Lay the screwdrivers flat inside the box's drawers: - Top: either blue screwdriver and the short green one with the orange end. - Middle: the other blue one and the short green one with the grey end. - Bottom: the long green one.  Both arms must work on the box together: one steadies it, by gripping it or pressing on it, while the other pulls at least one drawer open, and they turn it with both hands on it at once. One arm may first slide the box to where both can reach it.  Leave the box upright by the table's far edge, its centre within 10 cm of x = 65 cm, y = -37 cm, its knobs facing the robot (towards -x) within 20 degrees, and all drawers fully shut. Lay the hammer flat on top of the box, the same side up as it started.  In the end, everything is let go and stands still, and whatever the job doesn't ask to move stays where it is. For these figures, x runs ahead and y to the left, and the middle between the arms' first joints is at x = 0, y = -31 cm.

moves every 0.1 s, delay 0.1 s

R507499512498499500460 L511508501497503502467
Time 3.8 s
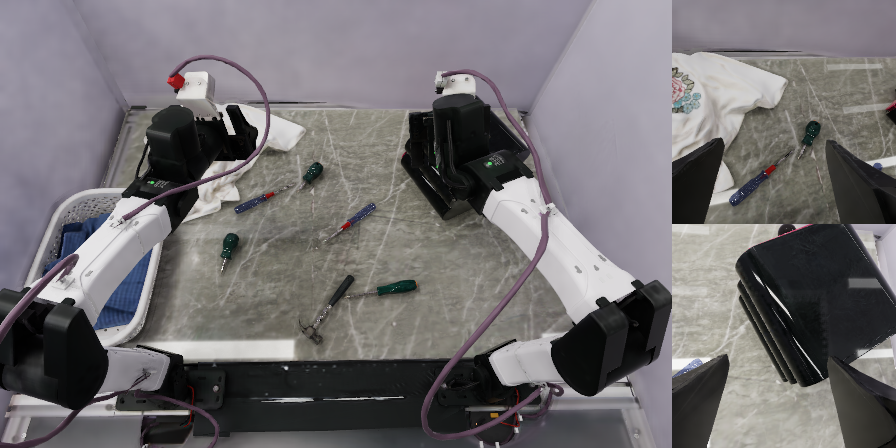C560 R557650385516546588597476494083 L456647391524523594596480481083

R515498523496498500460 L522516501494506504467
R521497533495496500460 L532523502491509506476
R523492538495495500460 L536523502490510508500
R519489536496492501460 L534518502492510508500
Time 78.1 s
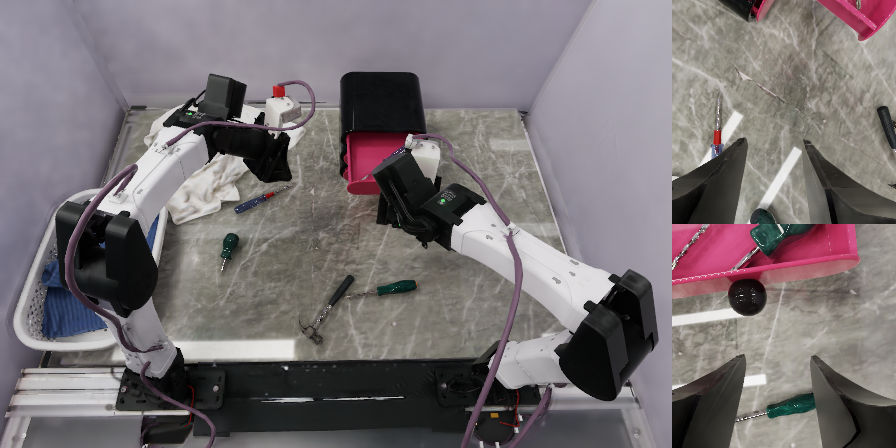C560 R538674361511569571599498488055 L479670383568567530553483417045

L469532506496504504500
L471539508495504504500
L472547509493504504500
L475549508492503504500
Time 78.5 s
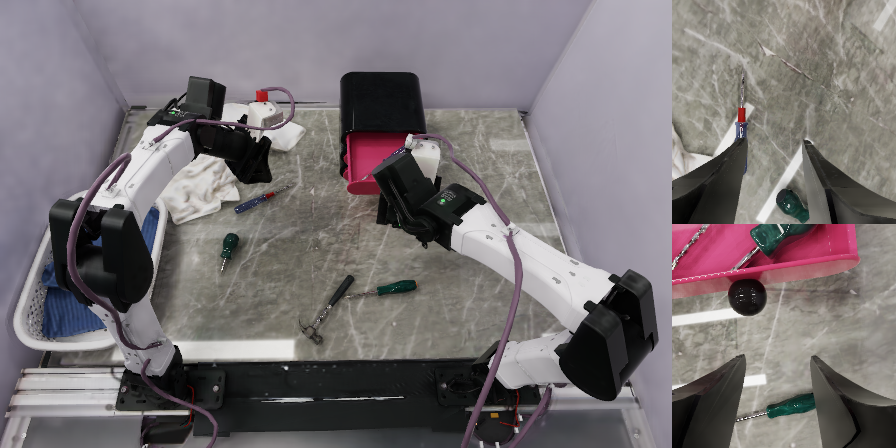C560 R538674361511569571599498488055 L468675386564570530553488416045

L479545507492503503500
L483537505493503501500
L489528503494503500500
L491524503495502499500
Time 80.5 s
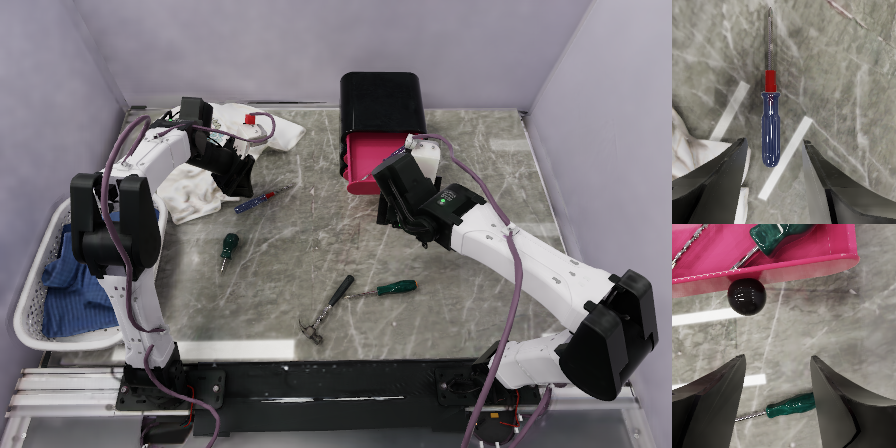C560 R538674361511569571599497488055 L456696390561576521550483415045

L502496501
L501498500
hold
hold
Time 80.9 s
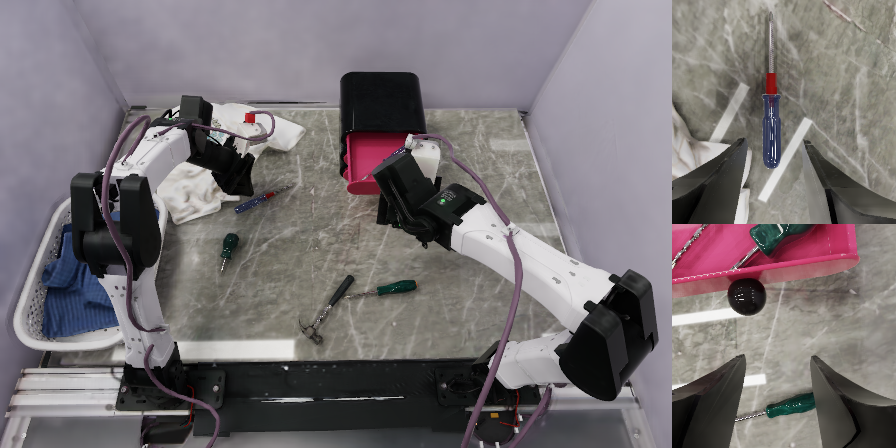C560 R538674361511569571599497488055 L456695390562576521550483415045

R493503512500495500500 L504510501
R485506523499490500500 L508519503
R482507536502488500500 L512528504
R481508545505487500500 L513536505
R486506548509490500500 L511533503
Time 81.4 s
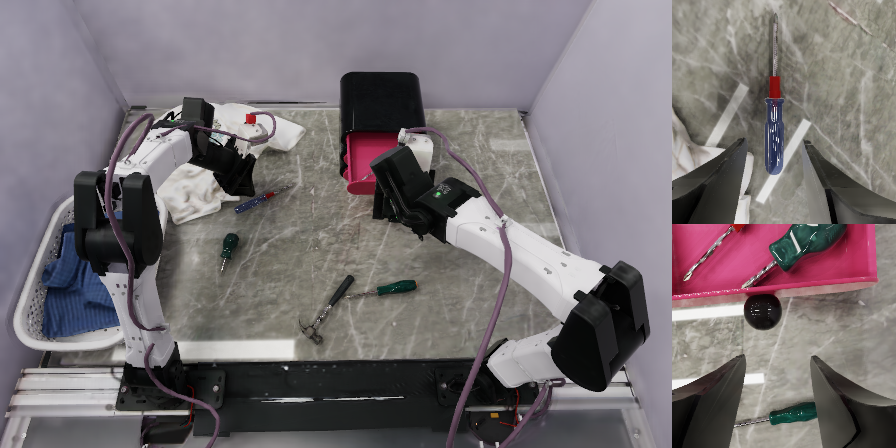C560 R535676368506569572600497494055 L458700391562576521550482416045

R489500550513492500500 L508526503
R491496553515495501500 L504519504
R492495555516496501500 L503517503
R493495555517497501500 L502518502
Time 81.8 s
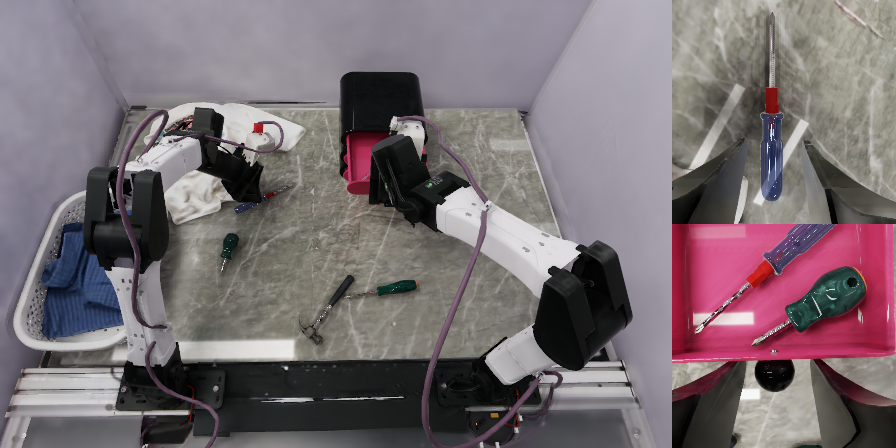C560 R533677378503563577600497498055 L460705392562575520550481415045

R493493557518497501500 L501521501
R493491558519497501500 L501518500
R494490558520498501500 L501514499
R494489559520498502500 L501510499501501501494
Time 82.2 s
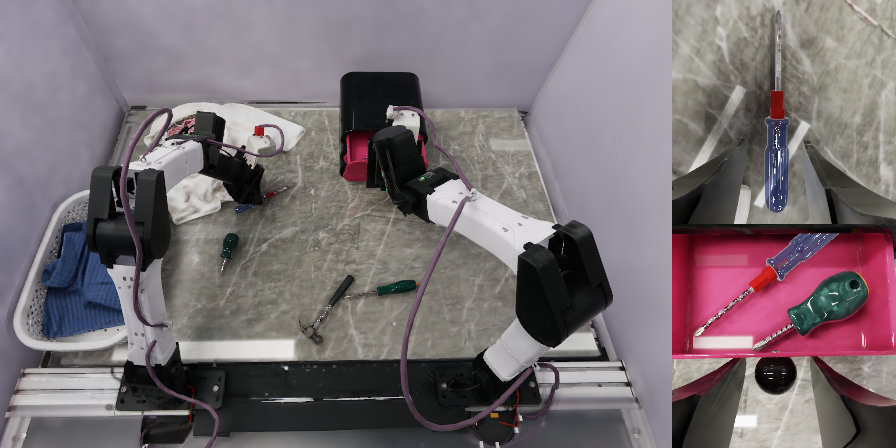C560 R533677391503554584600496499055 L460708392562575521550482416045

R495488558520498502500 L501509499501501501494
R495488550517498502500 L501509498501501501486
R496488542514498501500 L502510498500501501490
R496490532511498501500 L501509498500501501462
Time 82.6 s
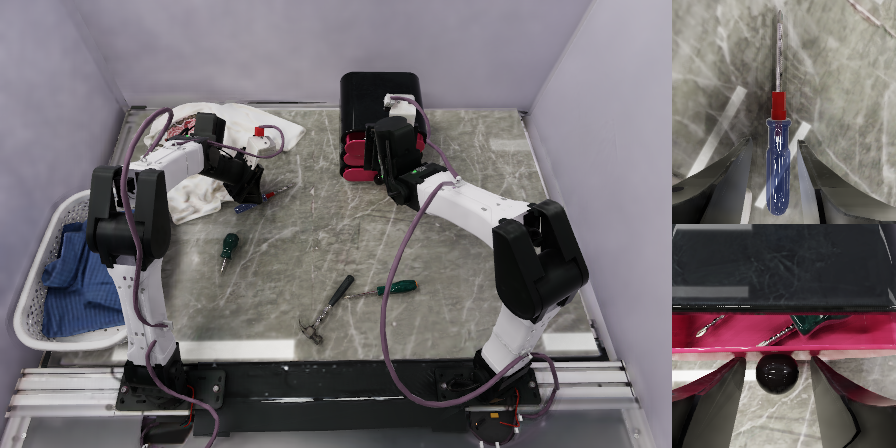C560 R532678405503543590600497498055 L460709392562575521550482415034

R496491526509498501500 L501506499500500501468
R497494523507498501500 L500504500501500501481
R498497521505498501500 L500505500501500502483
R500497519505499501500 L496492498501500502483
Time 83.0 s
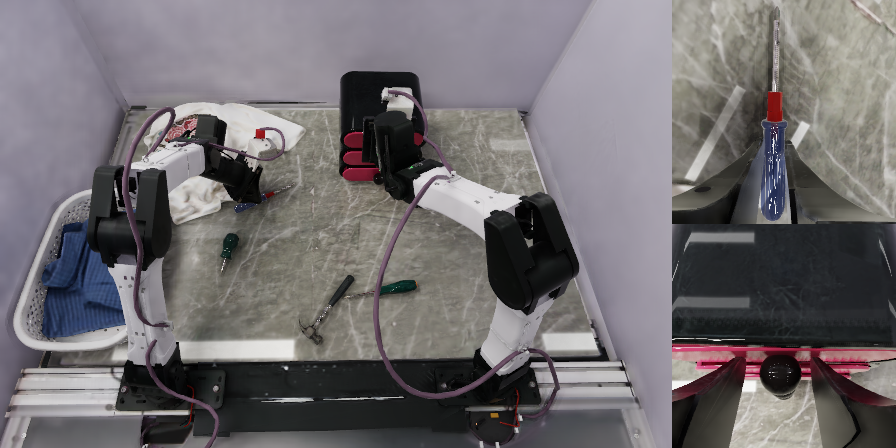C560 R531676410502539592600497499055 L460710392563575521550481415018

R501497517505499501500 L492479496500500502483
R501497514505499501500 L491467499500497503490
R501497514505499501500 L489455501499494503490
R501497500504499501500 L494446510500487504490
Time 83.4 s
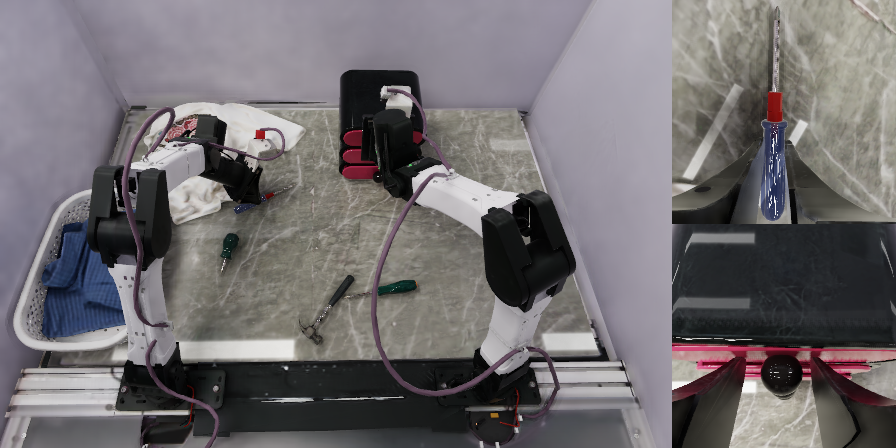C560 R531676411502538592600497499055 L460709391562576519550480416018

R502497485504499501500 L497439520501481504490
R502500472505499501500 L501441524501476504490
R502502460505498501500 L503446525501473503490
R499507466508497502500 L506451522500472502490
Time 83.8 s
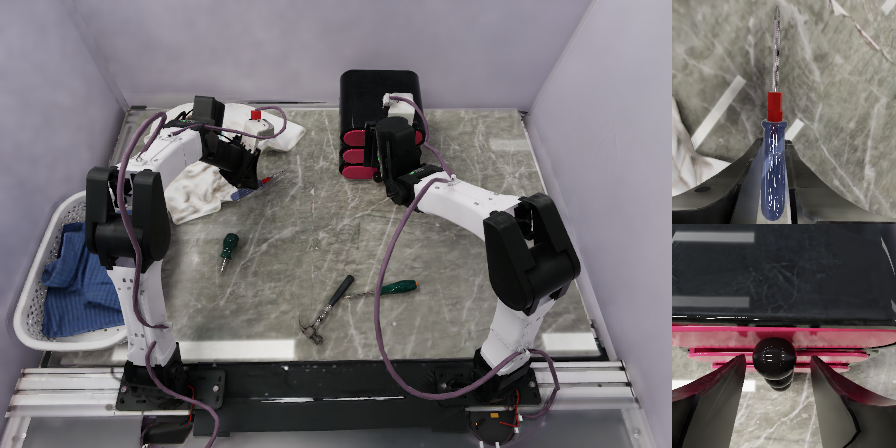C560 R533680405502539592600496500055 L460698398555579529565481426018

R495514476511496503500 L505453522501471500490
R496514489509497502500 L501458518502477500490
R499518492509497501500 L499459518503478499490
R497517494510496501500 L499461517504480499490
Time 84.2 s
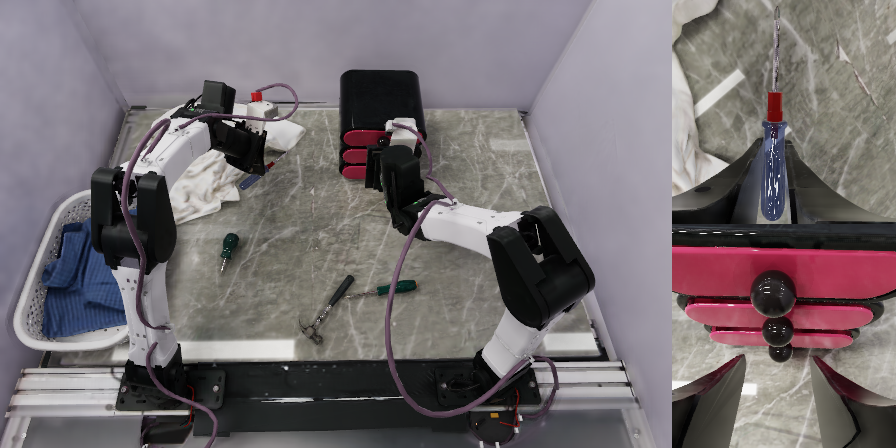C560 R532684399498534594600498502055 L463693402548580536578480440018

R498524492509496500500 L501460518505481498490
R497525491506496499500 L501462516505484498490
R495514494505496500500 L501464514506486498490
R494503496504496501500 L500465514506487498490
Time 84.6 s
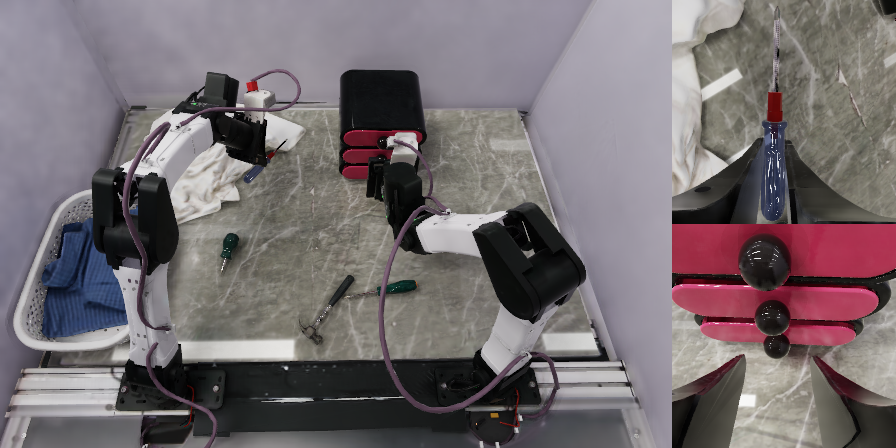C560 R533690397497527596600498503055 L464688405543580543586479453018

R494500497503496501500 L500467513506488498490
R495504495501497500500 L500464515507488498490
R496507494500497499500 L501464515507489498490
R497507494500497499500 L500465515508489498490
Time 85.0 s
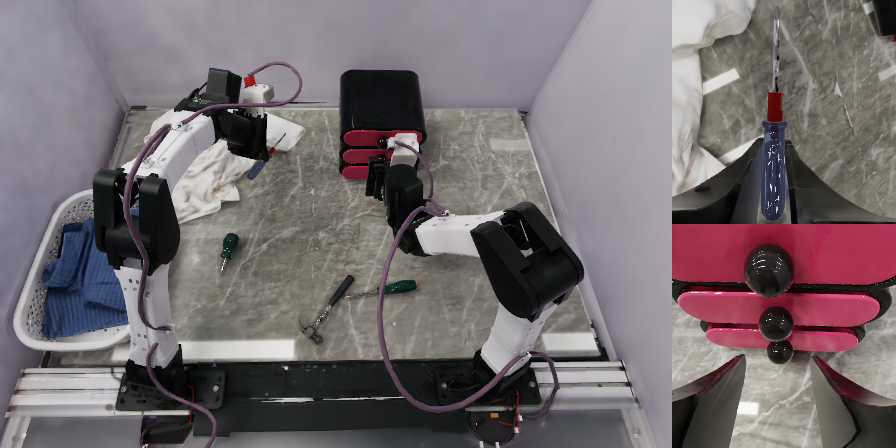C560 R533688398496524597600499504055 L465686407540579546589478461018

R497508494 L500467514507490498490
R497506496 L499471511507492499490
R498503498 L498471511507494499490
R499502500 L497473510507496500490
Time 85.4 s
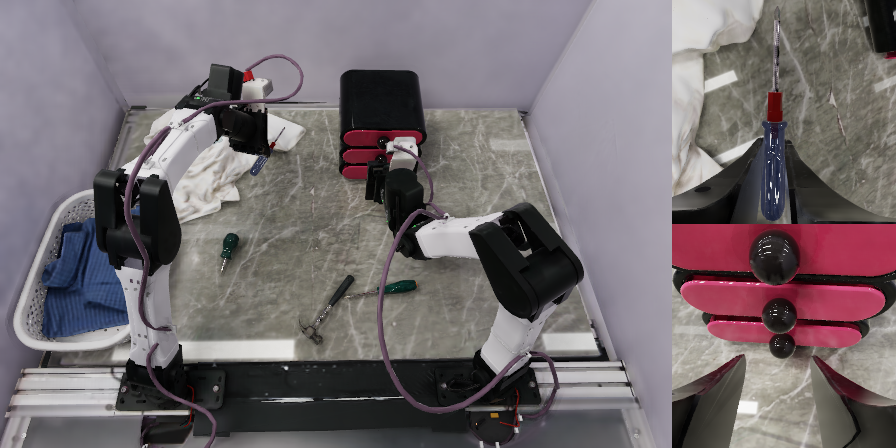C560 R532689397494524597600499506055 L466684408538579548591477466017

R500503500 L497473510507497500490
R501503500 L497474510507497500490
R501502499 L497475509507497500490
L497478507506497500490
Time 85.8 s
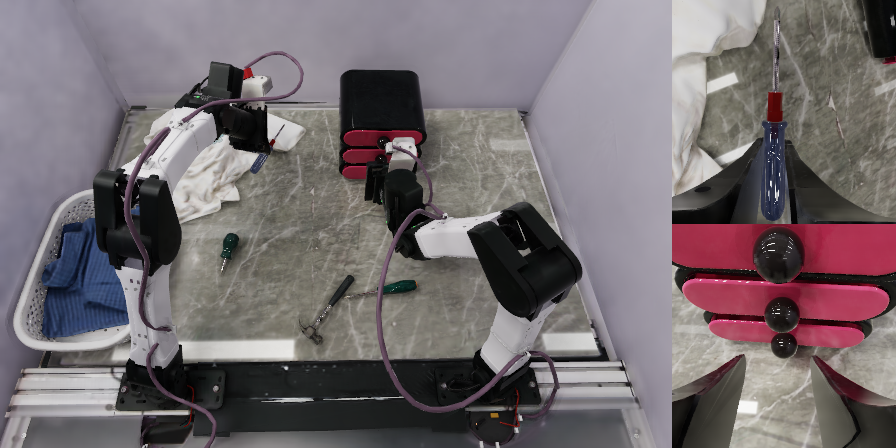C560 R532690397494524597600499507055 L466682409537578550592478467017

L498483503504498500490
L499486502503499500490
L500487501503500499490
L500490500
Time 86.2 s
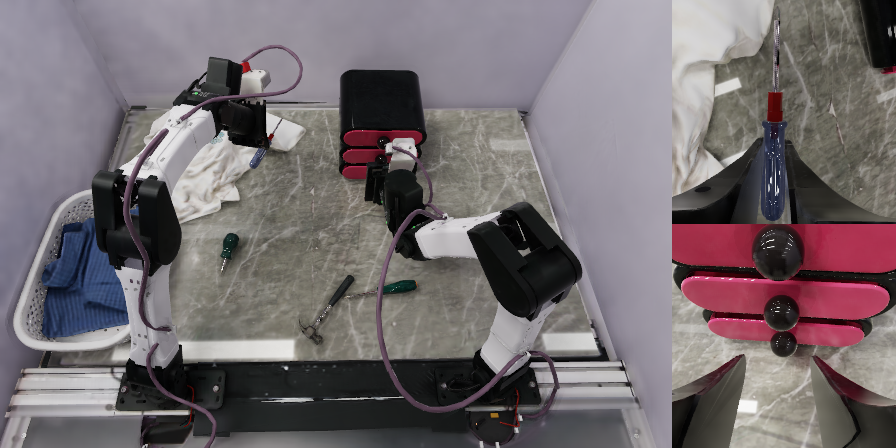C560 R532690396494525597600498507055 L465680411536577553592479468017

L500495498
hold
L501504499
L501507499
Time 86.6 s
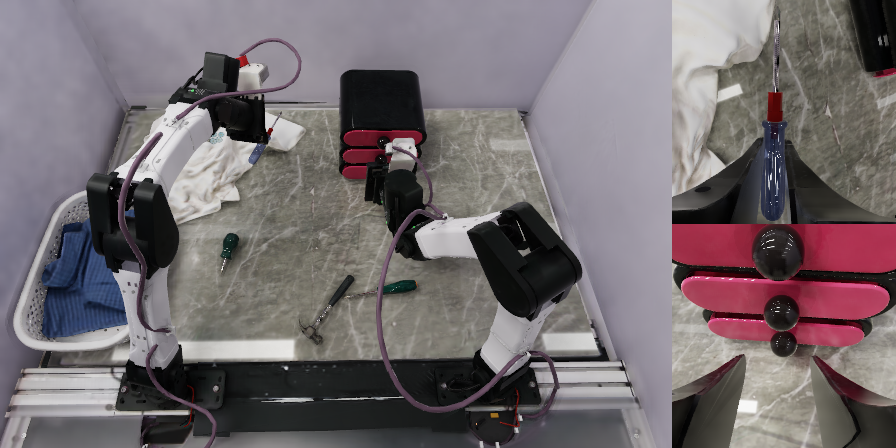C560 R532690396494525597600498507055 L465676411536575556592479467017

L501506499
L501506499
L501506499
L501506499
L501506499
L501506499
R499501510 L501506499
R499503520 L501505499
R499504529 L500504500
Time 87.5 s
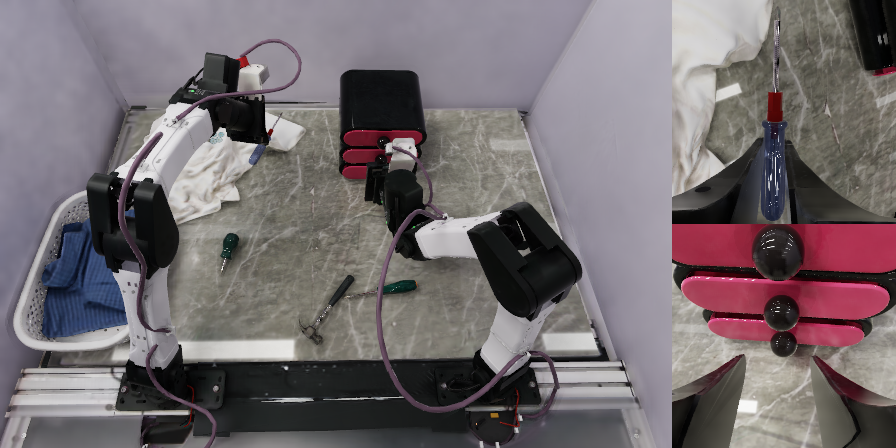C560 R532690397494525597600498507055 L465677410537575555592479467017

R499504535 L500503501
R502503533 L500503501
R502501529 L500502501
R501500520 L500503501
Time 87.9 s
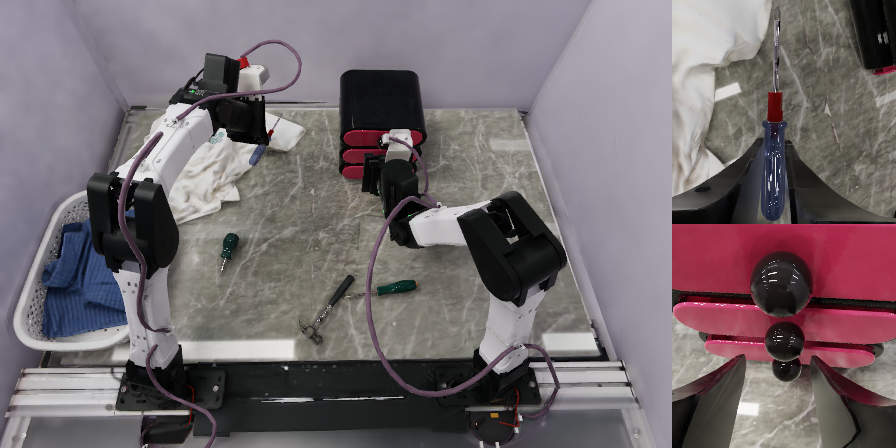C560 R531692404493525597600499507055 L465677410537575555592479467017

R501500514 L500502501
R502501509500501498495 L501491492
R503501509500501499495 L502480484500501500490
R503500509500501499490 L503469475500502500490
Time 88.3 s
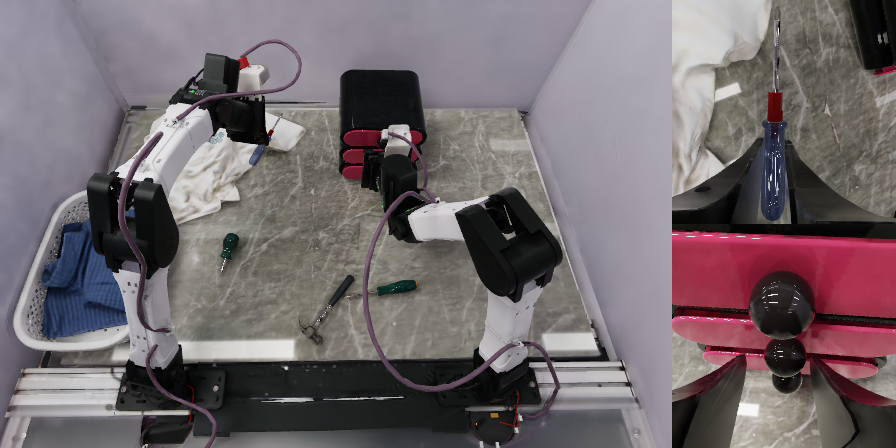C560 R530692406493525597600499508053 L465677410537575555592479467017

R503500510500501499493 L503458468
R503500508500501499460 L505448462502504500490
R502500505500501499460 L505446460502504500490
R501501502500500500466 L507451459501505500490
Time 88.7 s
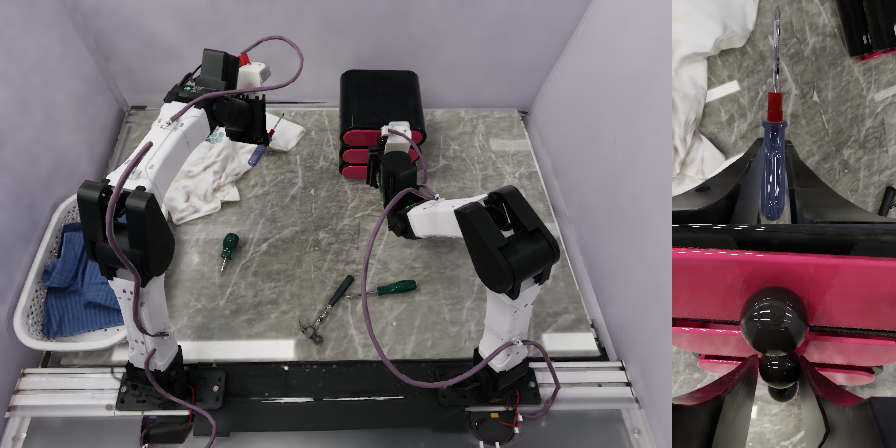C560 R531691409494525597600498507033 L467669404538575554591479465017

R499501501500500500470 L509457459500505500490
R499501487500500500470 L513461460500507500490
R499501472500500500470 L517460461501507500490
R502501459 L522460464502509500490
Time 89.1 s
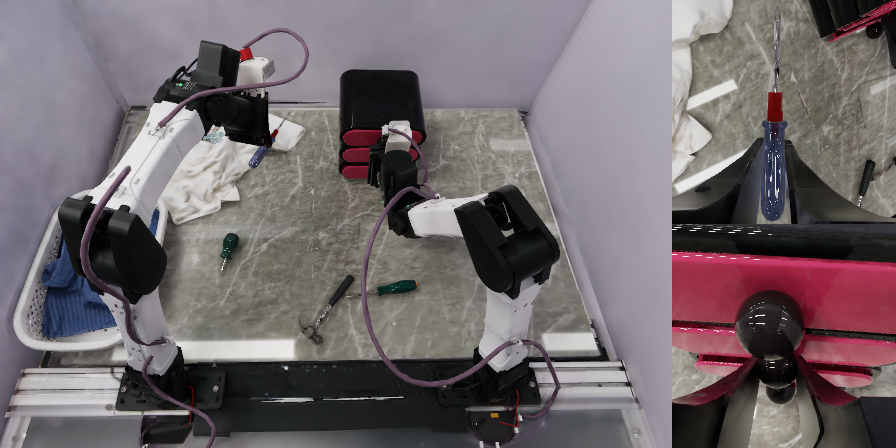C560 R531691409494524597600498507031 L471660394541575551589478460017

R502501448 L527460466503510500490
R502501446 L531464471503511499490
R502501447 L534470474503511499490
R502500448 L536477479503511499490
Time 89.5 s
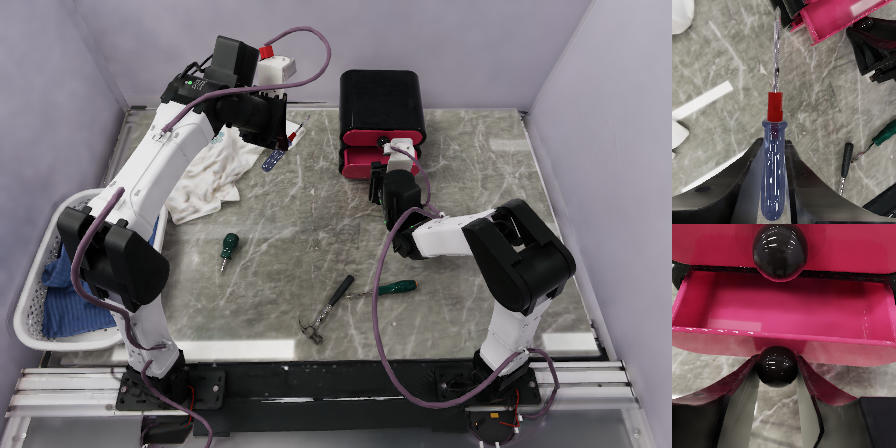C560 R531692396494524597600498507031 L481653386547574548584478451017

R502500448 L538484484503510500490
R502500448 L539493490502510500490
R502499448 L540501496501509500490
R502499454 L538509502500507501490
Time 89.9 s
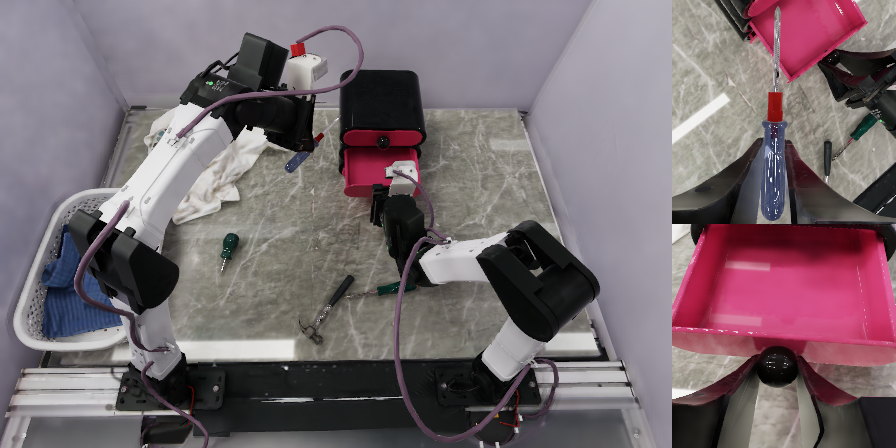C560 R531692380494525597600498507031 L497648381555571544577479439017

R502499461 L538511506500507501490
R502499474 L538511509501506500490
R502498484 L537511511502505499490
R502498490 L534514512502504499490
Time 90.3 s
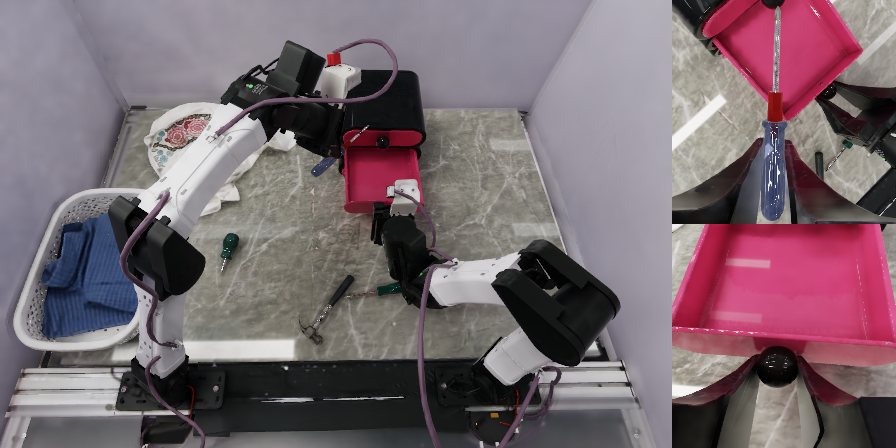C560 R531692372494525597600498507031 L509655382557573538572478434017

R502498492 L534514514503504498490
R502498492500500500526 L534514517504503498490
R502498492500500500526 L534515518504503498490
R502491484499499499524 L531515517504502498490
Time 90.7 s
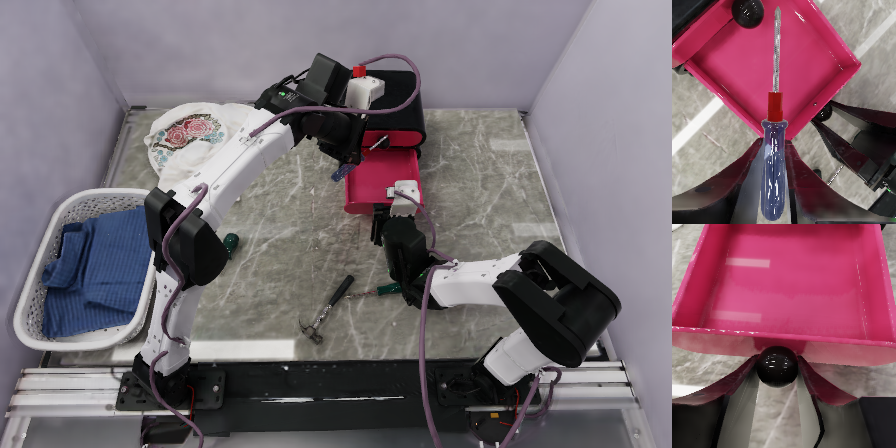C560 R531691371493525597600498508053 L519664386558573535569478431017

R503487481499499498500 L526513515504501498490
R504486480498500497500 L520510513504501498490
R505494486497501497500 L514500511504500498490
R506505489495500494490 L512497511505499497490
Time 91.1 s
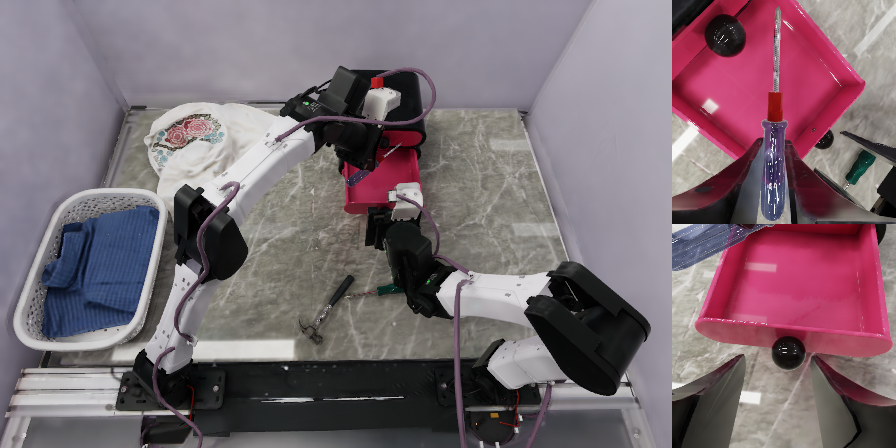C560 R530684365490522597599498511055 L526671388559574533567478429017

R506511492494499492490 L511496509504499498490
R504510492494498492493 L510499508504499498490
R503506493496497493500 L509502507
R502505494496497493500 L508504507
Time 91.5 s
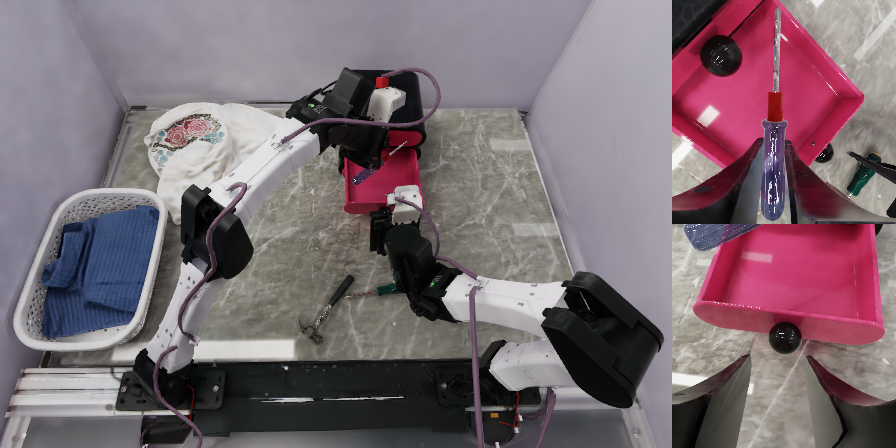C560 R531686363490527596599494512046 L528672390561572534566478428017

R501504495497496493500 L507503507
R499505495496496494500 L507505507501499500490
R498503495497496494500 L507504507
R497503497497496496500 L505499506
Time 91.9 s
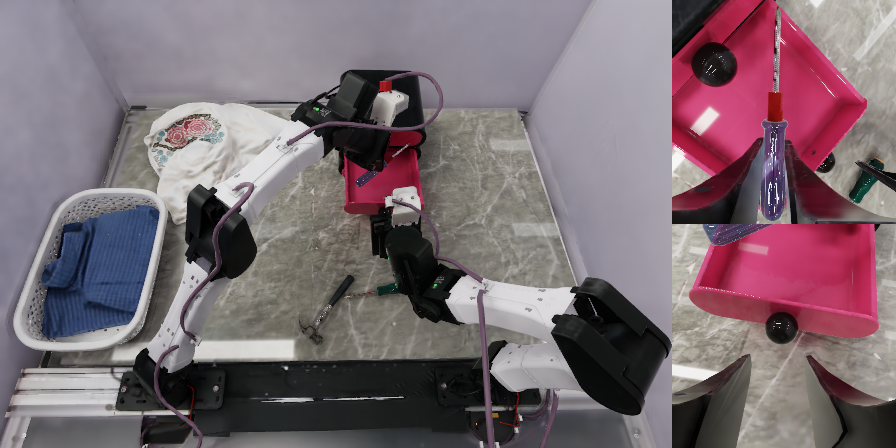C560 R532686361490530595598488514046 L530674391561572534566478428017

R497501499498497498500 L502496503
R497500501 L500493501
R497499502 L500493501
R497498502 L500493501
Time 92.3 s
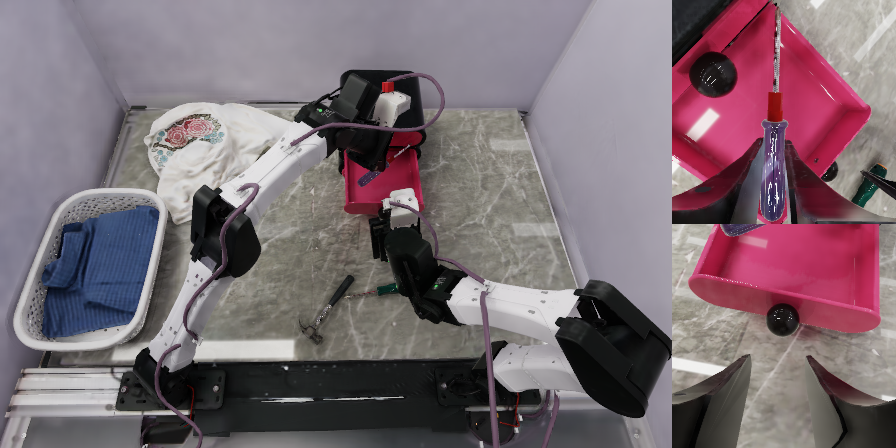C560 R532687360489532594598486516046 L531676392561571534566478428017

R497498502 L500493501
R497498503 L499494501
R498497503 L498498500
R499497503 L497503500
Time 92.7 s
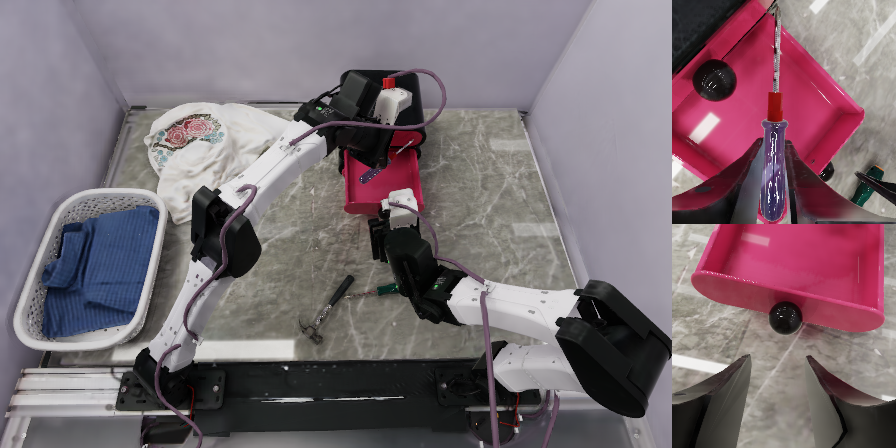C560 R531688360488533594597486517046 L532673392562570535565479427017

R499497503 L498503500
R500498502 L499502500
hold
hold
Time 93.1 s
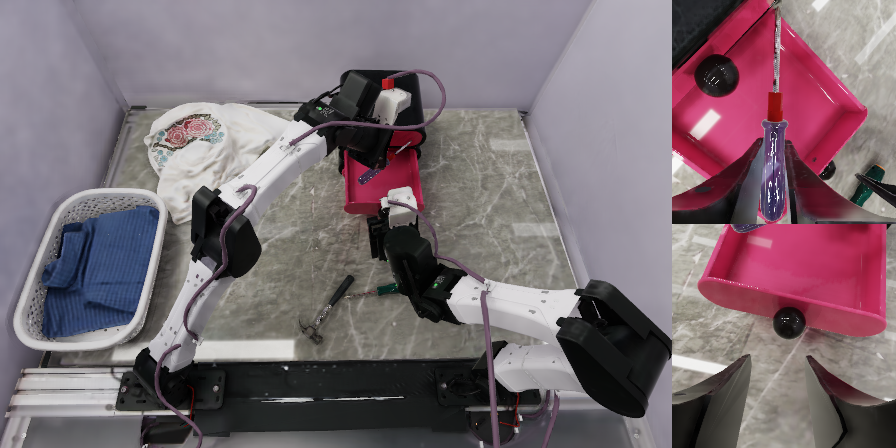C560 R531686360487532594597487518046 L531674392561571535567479428017

hold
hold
hold
R498504497497496493500 L501513497504502504490
R495506494495491488500 L501527495508503509490
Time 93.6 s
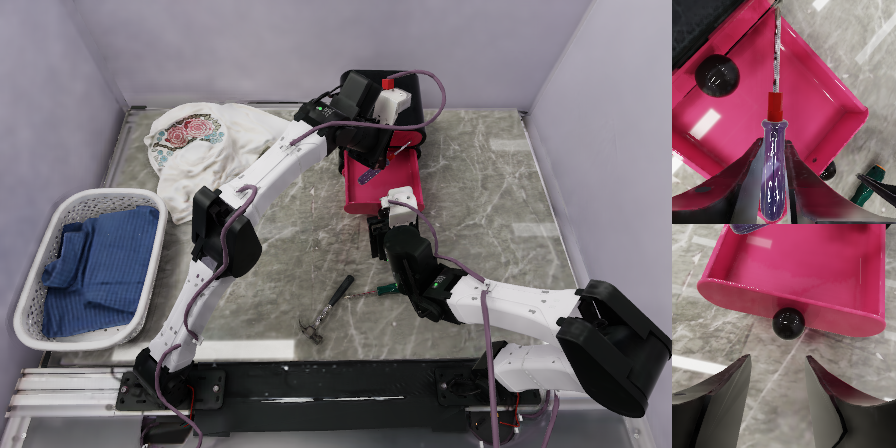C560 R531687360487532594597486518046 L531674392560571536567479428017

R493508491492487483500 L500541495505503511490
R493510489491484481500 L500534498504503509490
R494511487490483480500 L502509507506502502490
R494511485490482479500 L502506509506502500490
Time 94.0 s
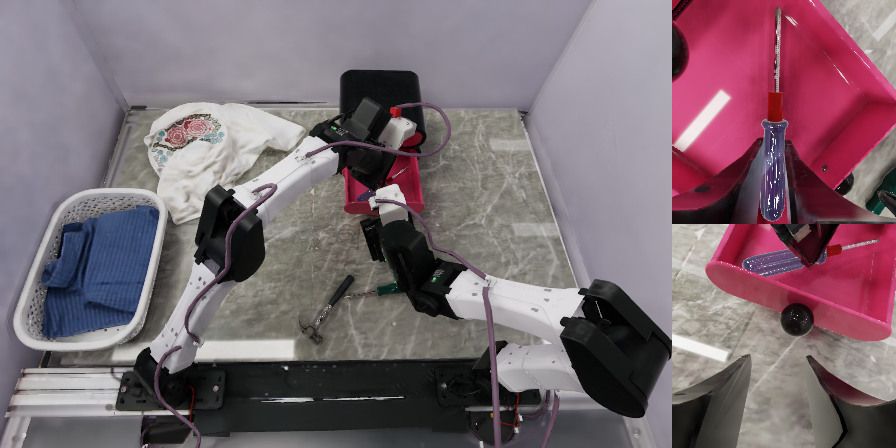C560 R529688359483540590592475529046 L532688387553578533567486427017

R495510484490481480500 L498511509504501500490
R495510482490480480500 L497516506503501501490
R495510481489479480500 L496513505
R496509480489479481500 L497507505503501500490
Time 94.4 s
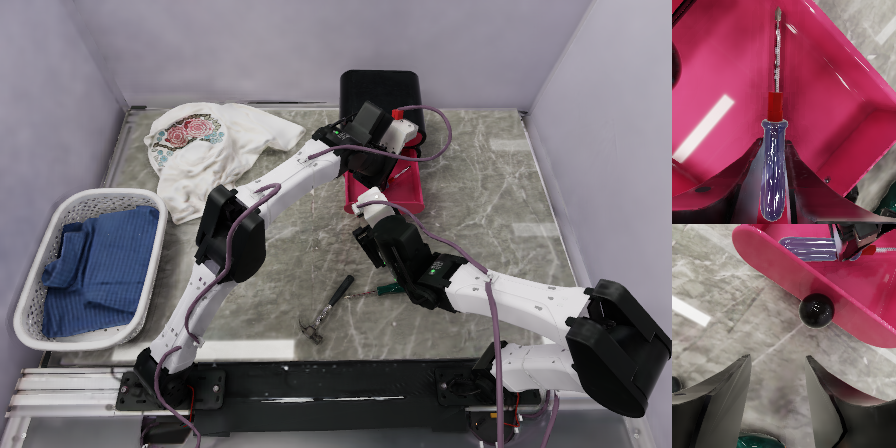C560 R528691355477554581578461548046 L533691388553578534566487426017

R496507479489478482500 L498501506503501500514
R496508478489478482500 L497502505503501500514
R497509477489477482500 L496502504502501501513
R497508477489477483500 L496501504
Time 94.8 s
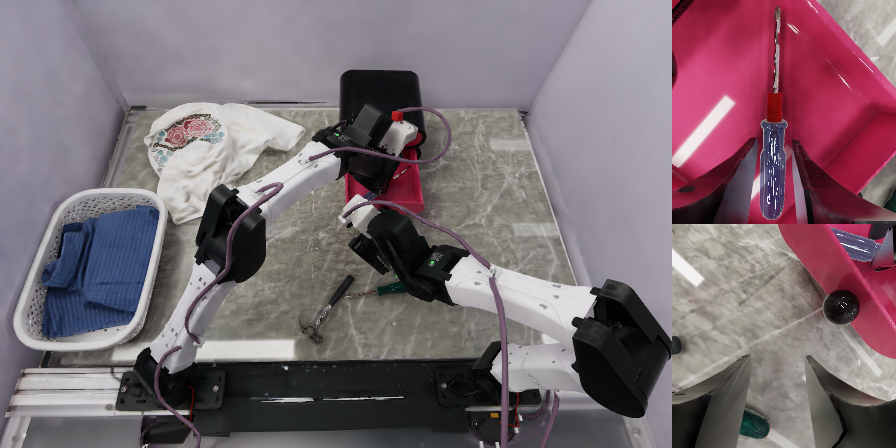C560 R527692351472565570560455566046 L533691389554577535566487426030

R497509476488476484500 L495487503502501500500
R497511476487476484500 L495473503503501499500
R497511475487476484500 L494460503504500497500
R498513475486475484500 L495447502505499496500
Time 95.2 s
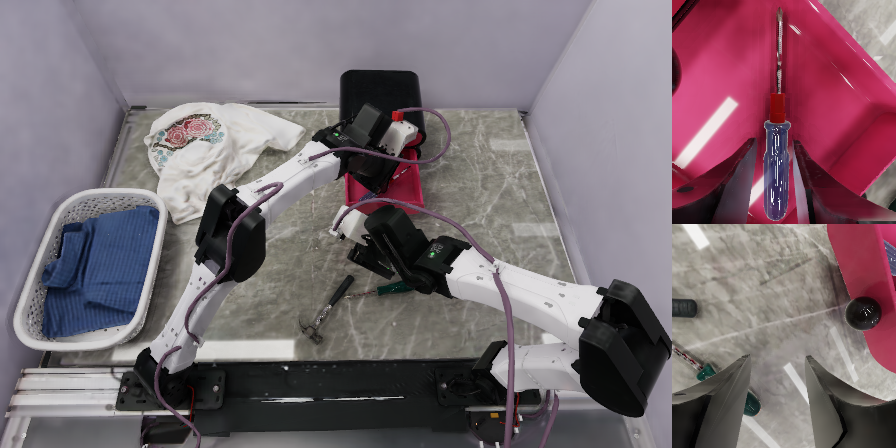C560 R527692347469574560542454578046 L533690389554577535565489425030

R499512474485475485500 L484446499505496496531
R499511474485474487500 L474446497505494497531
R498511474485474488500 L461454493504491498522
R499511475484474489500 L454463493503488498500
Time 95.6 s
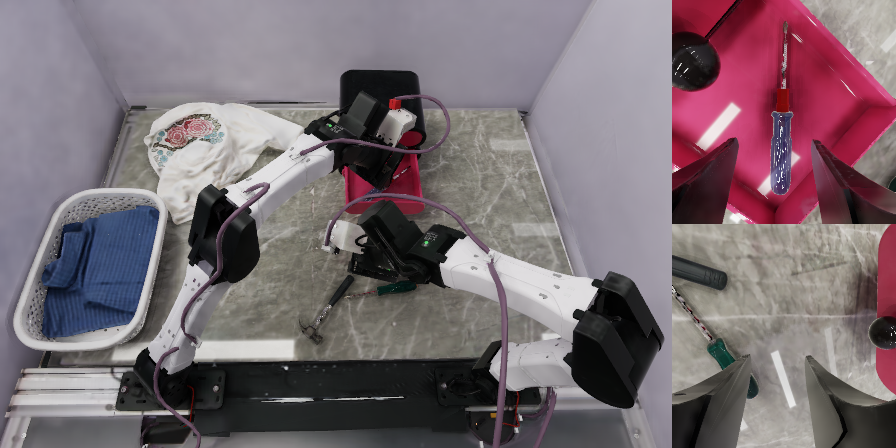C560 R526693342467584544518460590046 L530681389554575539567490426060

R498511476484475490500 L453475492503487499500
R498511476483475491500 L456482492503486498500
R497510476482475493500 L459486492504487497500
R497510476482474494500 L460487492504487497500
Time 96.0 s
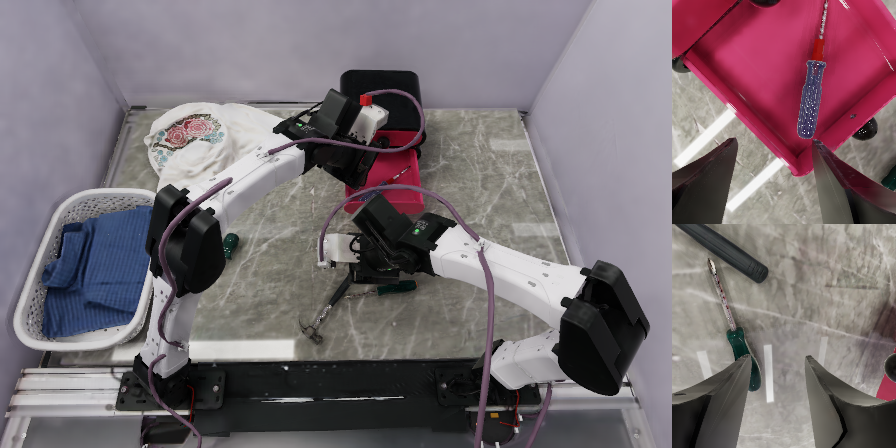C560 R524694338467591525493471595046 L515678386547576544574493433061

R496510476481474496500 L461486493505487496500
R495510475481474497500 L461486493505487496500
R494509474480475499500 L461489492505487496500
R493508473479475500500 L461492491505487497500
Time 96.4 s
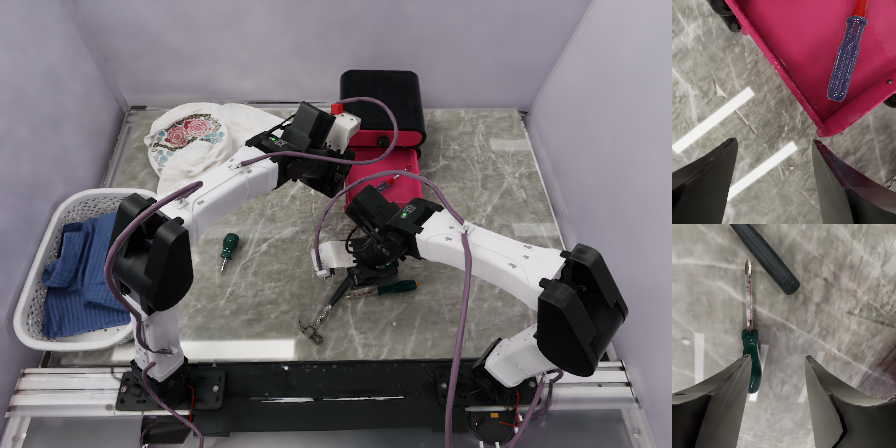C560 R522696335467594503468486594046 L500679381541576550581494442061

R492507472478475502500 L461494491505487497500
R491506472477476503500 L461496491504488497500
R491505471477477505500 L462498491504488497500
R490504470476477507500 L462499490504488497500
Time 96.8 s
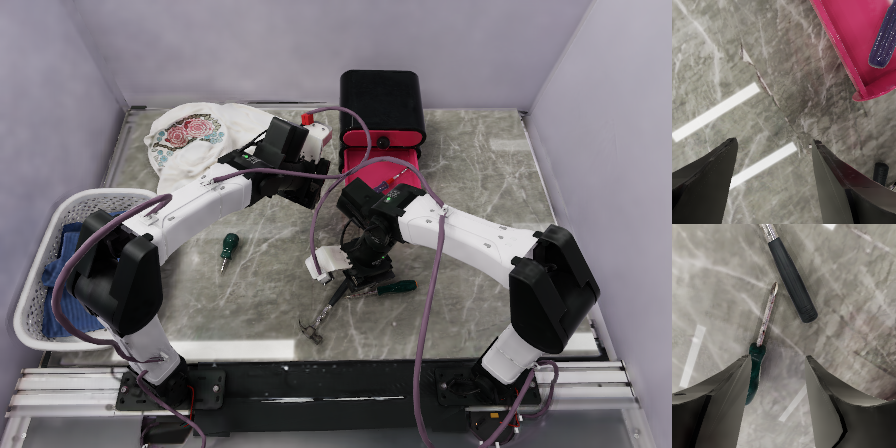C560 R518697332467592481448499586046 L487681377535575556587496451061

R489503470476478509500 L463501489504488498500
R487501470475480510500 L463502489504488498500
R486500470474481512500 L463503489504488498500
R485498470474483513500 L462504489504488498500
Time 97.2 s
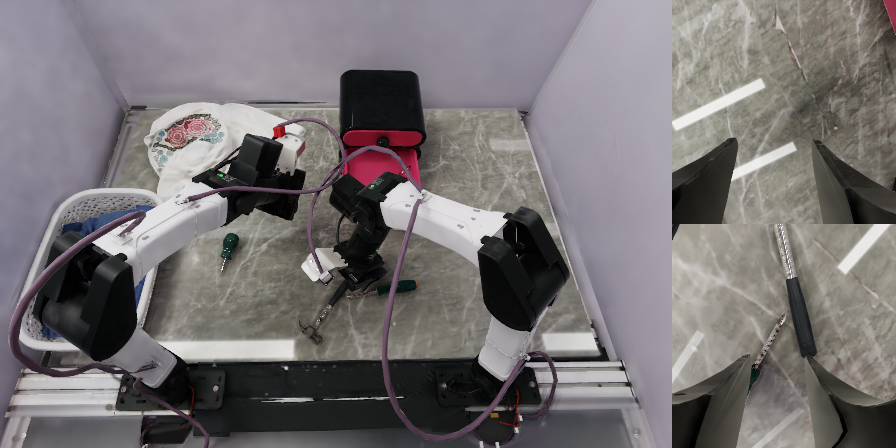C560 R513698329465586463434505575046 L477684372530575559591497458061

R483497472474485515500 L462506488504488498500
R482496472473487516500 L463506488504488498500
R480494474473489518500 L464508488504487498500
R479493476473491519500 L465508488504487498500
